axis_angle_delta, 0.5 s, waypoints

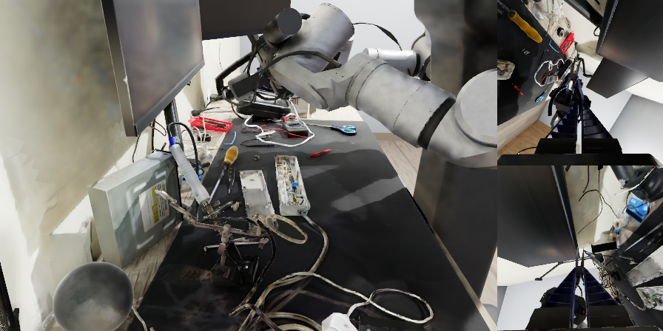R 402 -104 230, 78 62 -10, -15 3 -99, 17. L 368 -86 268, 29 -92 -26, 47 -9 88, 8. Camera 337 750 406, 8 -91 -41, -100 -9 -1

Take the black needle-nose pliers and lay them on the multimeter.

right position: -0.9 -0.8 0.1; gripper: 0.0
left position: -0.5 3.2 -0.4; rotation: 0.95 -0.04 -0.32 0.4; gripper: 2.3
